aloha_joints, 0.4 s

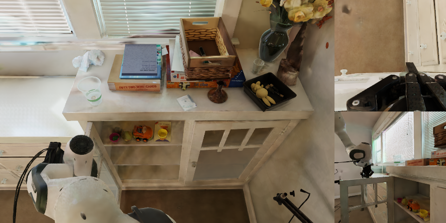R joints 20 7 7 -132 36 156 99, 528 292 268, 19 40 -89, 96 -24 10, 0. Camera 96 -23 1143, 59 -14 -79, -23 -97 0
[0.355, 0.115, 0.113, -2.303, 0.628, 2.728, 1.726, 0.00]

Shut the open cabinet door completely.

[0.300, -0.018, 0.120, -2.499, 1.273, 2.877, 1.206, 0.00]
